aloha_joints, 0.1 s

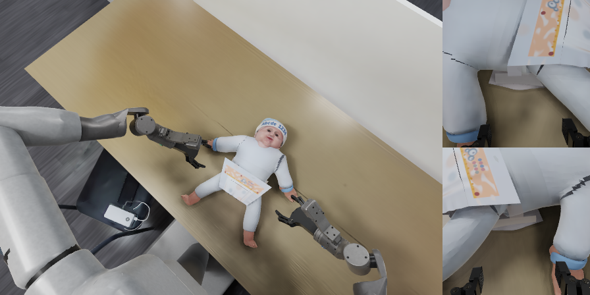R joints 58 51 -91 -80 44 0 42, 420 -99 117, 8 76 -64, 99 -11 0, 72. L joints -72 80 115 -100 -54 -6 -28, 361 233 116, 33 -69 -64, -90 -44 1, 71. Camera 246 53 937, 21 18 -96, 67 -74 0
[-1.252, 1.388, 2.006, -1.752, -0.939, -0.113, -0.491, 0.98, 1.016, 0.893, -1.585, -1.400, 0.761, 0.006, 0.730, 0.99]

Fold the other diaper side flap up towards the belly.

[-1.274, 1.435, 1.996, -1.789, -0.925, -0.090, -0.512, 1.00, 1.034, 0.928, -1.579, -1.435, 0.767, 0.020, 0.748, 1.00]
